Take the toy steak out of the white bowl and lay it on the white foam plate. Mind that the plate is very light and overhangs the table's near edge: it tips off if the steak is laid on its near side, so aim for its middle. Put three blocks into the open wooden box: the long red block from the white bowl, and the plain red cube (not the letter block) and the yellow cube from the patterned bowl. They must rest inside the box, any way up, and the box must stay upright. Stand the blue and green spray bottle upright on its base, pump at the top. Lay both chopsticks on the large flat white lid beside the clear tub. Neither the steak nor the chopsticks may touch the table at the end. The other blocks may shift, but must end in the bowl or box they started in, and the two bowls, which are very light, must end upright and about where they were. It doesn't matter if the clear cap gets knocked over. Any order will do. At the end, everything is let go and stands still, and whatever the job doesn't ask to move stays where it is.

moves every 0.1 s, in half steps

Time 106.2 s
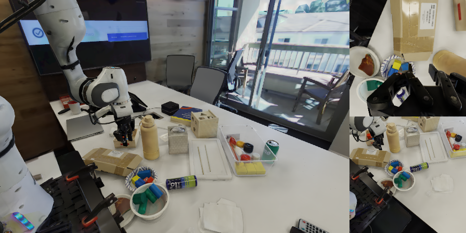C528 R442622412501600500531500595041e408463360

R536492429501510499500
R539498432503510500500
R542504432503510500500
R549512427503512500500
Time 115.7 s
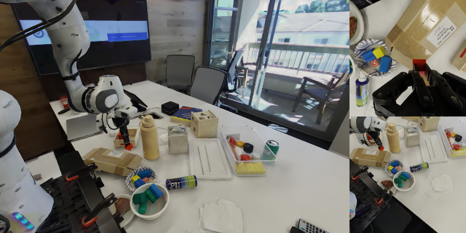C528 R437631424507600499461504592019e405471373

R467488574500454500490
R475490562500462500490
R472494571499460501490
R471500578499454501490
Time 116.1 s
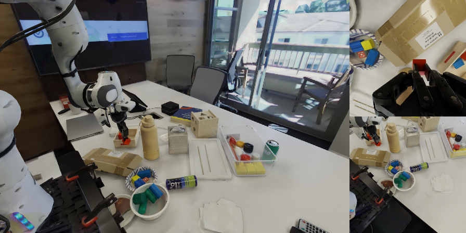C528 R432629433506600500445503583019e405471374

R478504565499460501490
R477508572500458500490
R477510578499456501490
R482510567500462500490
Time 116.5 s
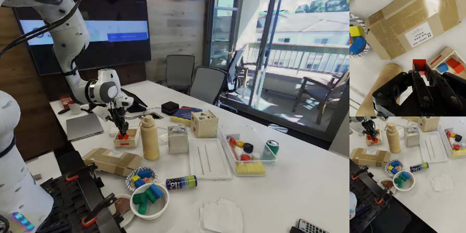C528 R427629443505600500429503571019e405473376

R482510575499460501490
R481512582499454501490
R485512569499462501490
R482514578500458500490
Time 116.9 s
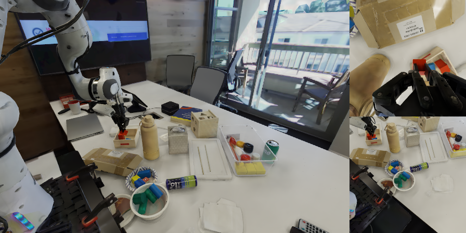C528 R423629453503600500417503556019e406477380

R482518584500454500490
R485516572500462500490
R485520581499460501490
R485522586499454501490
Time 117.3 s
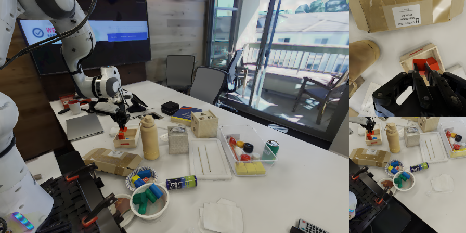C528 R420630463503600500408502540019e407481384

R489520574500462500490
R492524576500462500490
R495526574500462500490
R496526572500462500490
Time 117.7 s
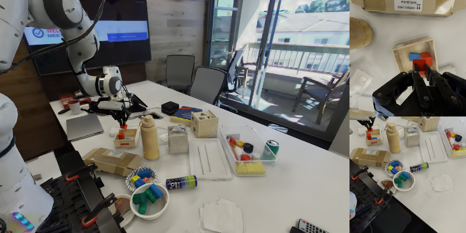C528 R418632473502600500403502523019e408487388

R498524559501472501490
R500526551501474501490
R503526542500476500490
R505526538500478500490
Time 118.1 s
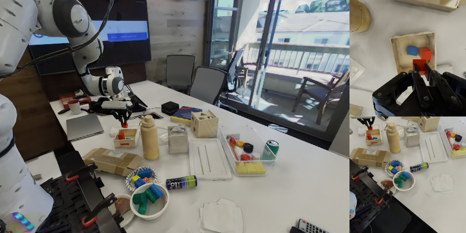C528 R418634479501600500401501511019e410492391

R505524535500480500490
R502522533500482500490
R502520530501484499490
R502520530501484499490
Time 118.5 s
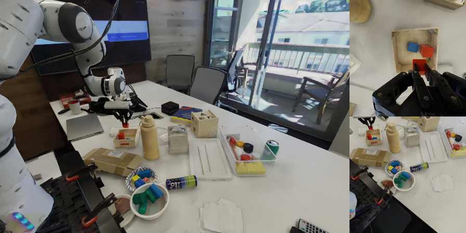C528 R418636482500600499400501505019e411495392

R502518527501484499490
R503516523501486499490
R503514517503490500490
R502512513503492500490
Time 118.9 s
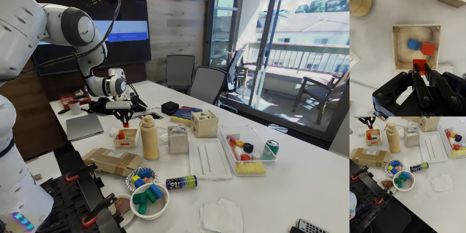C528 R418637484500600499400500501019e411497393

R500510508501494499490
R500508508
R500508508
R499508507
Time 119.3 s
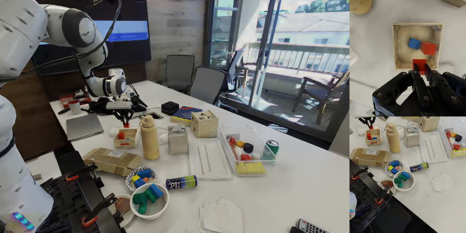C528 R418637485501600500400501499019e412498394

R499506504
R500504503
hold
hold
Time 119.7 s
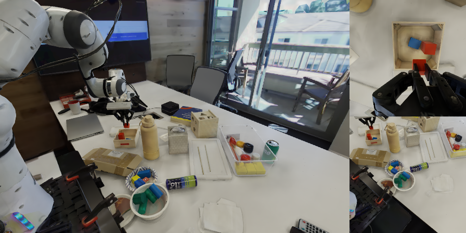C528 R418638485501600500400501498019e412499394

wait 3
R501520501
R503542503
R503562503
R503574506
R506576508
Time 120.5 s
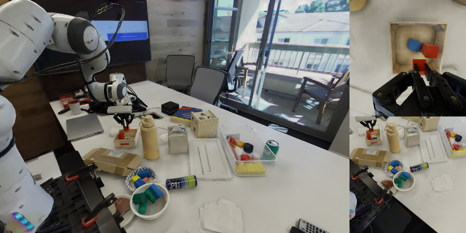C528 R417646485500600499400500498019e413504396

R507570510
R510560510
R510550510
R509540508
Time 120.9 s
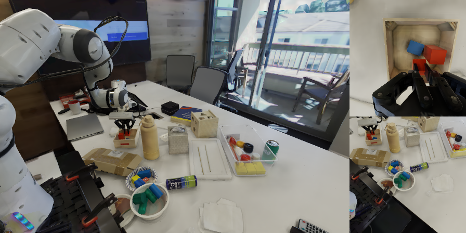C528 R417654485499600499400499498019e413510398

R510530507
R509520506
R509510506
R509504506
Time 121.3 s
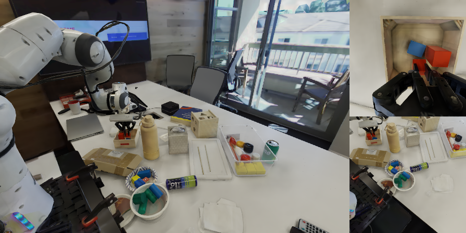C528 R417657485499600499400499498019e414513399

R509502506
R507502504501498496516
R507502504501498496516
R506504503501498496516
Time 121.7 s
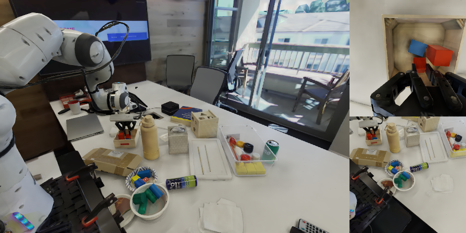C528 R418657485500600500400500498030e413513399

R503502503501500499508
R501502501
hold
hold
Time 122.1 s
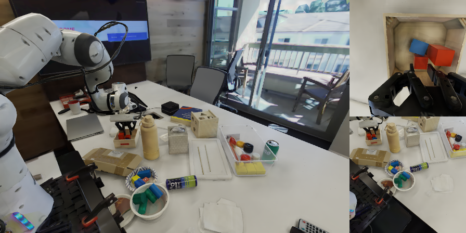C528 R419657486501600500400501497035e413513399

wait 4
R499486499
R499472499
R497450497
R496430496
R494402492
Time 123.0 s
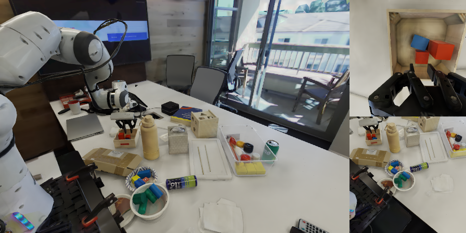C528 R420653488501600502400501498035e412511399

R493380482
R490400473493500501500
R488430466493498501500
R488460463493498504500
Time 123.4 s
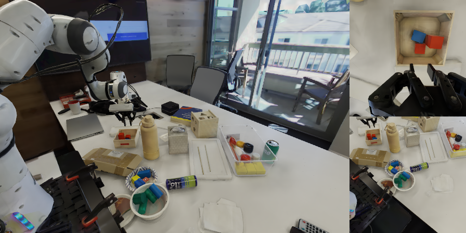C528 R420641490502600503400502498035e412504396

R488482463493500504500
R490490468493500504500
R490488473494500503500
R493484479
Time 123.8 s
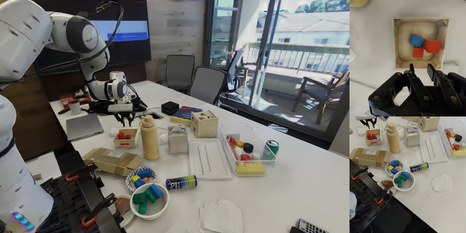C528 R419641487501600501400501498035e412502395

R494484486
R497488492
R499494496
hold
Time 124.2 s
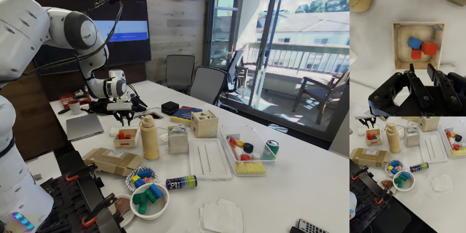C528 R418639485501600500400501498035e412499394

R500504503
R501506504
R501504504
R501504504
R501504504
R501504504
R501504504
R501504504
R501504504
R501504504
R501504504
R500504506
R500504506
R501502507
R500502506
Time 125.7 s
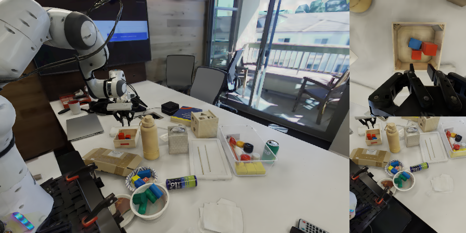C528 R418640485501600500400501498035e412500394

R501502504
hold
hold
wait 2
R494486477500516500500
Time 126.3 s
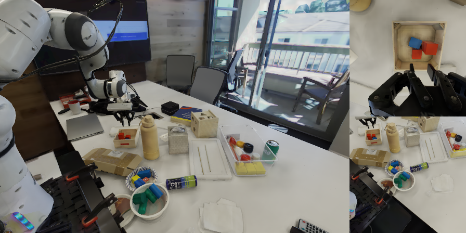C528 R418640486501600500400501498035e412500394

R488474455500532500500
R489466431500546500500
R492458408499552499500
R499454395499556496500
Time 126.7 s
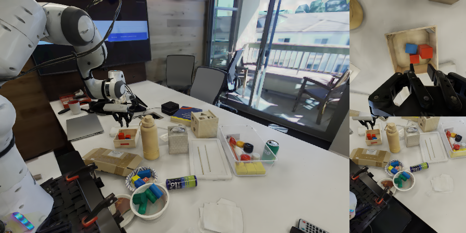C528 R417639480499600500402499518035e411496392

R503454388499558496500
R507458384499560496500
R509462383500560497500
R512464383500560497500
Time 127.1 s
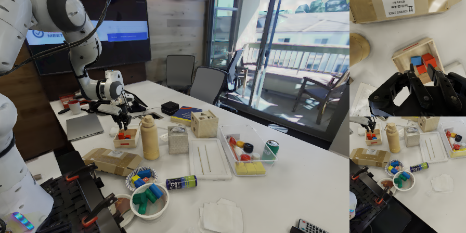C528 R419636468499600500411499545035e409487388

R512466383500560497500
R512468385499560499500
R512470388499560499500
R513470390500560497500
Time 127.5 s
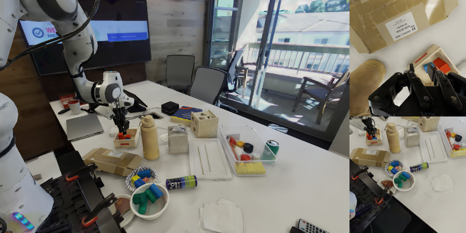C528 R422635456499600500425499566035e408481384

R515472391500558497500
R515474391500558497505
R515474394499558499505
R516476395499560499500
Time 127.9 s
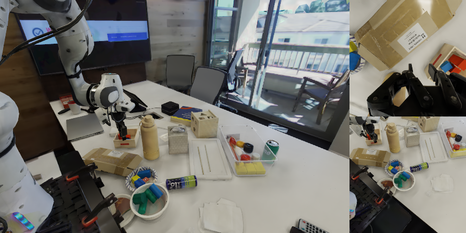C528 R426634441500600500450500586040e407476379

R516478398501560499500
R518480399501560499500
R518480399501558499500
R519482401500558500500
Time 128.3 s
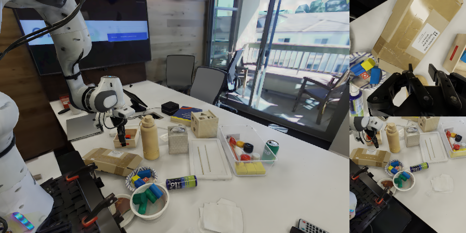C528 R431635428500600500476500597040e407473376

R520482402500558500500
R522484404500560500500
R526486405500560500500
R527488406500560500500
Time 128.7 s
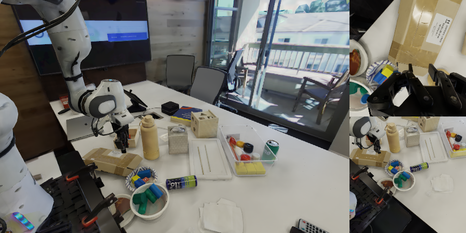C528 R436635416501600499505501600040e409472373

R529490408503558500500
R530492412503558500500
R530494415503558500500
R515490442501542501500
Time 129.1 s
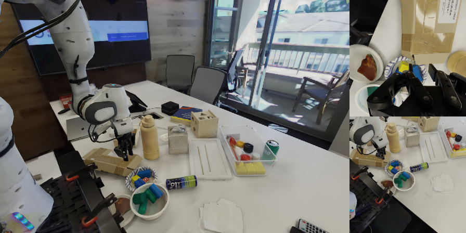C528 R442637405501600499530501595040e412472371

R512492450503540503500
R510494459503538503500
R511498460503538503500
R507496467501528501500
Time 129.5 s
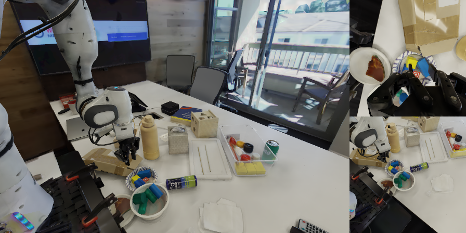C528 R447638398501600499548500588040e417472369

R505500474501524501500
R503504480501522501500
R501506482501520501500
R501508482501518501500
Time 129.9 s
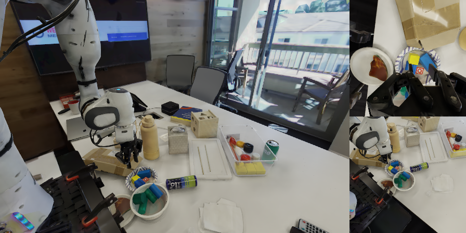C528 R449638395500600499556500583040e419472368

R501508484501518501500
R501508487501518501500
R503506489501516501500
R501506493500514500500
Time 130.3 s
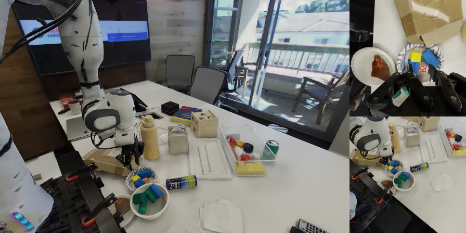C528 R451640392500600499561500579040e422473368

R499502496501510501500
R496502501501508501500
R496500501501506501500
R494498503503506500500
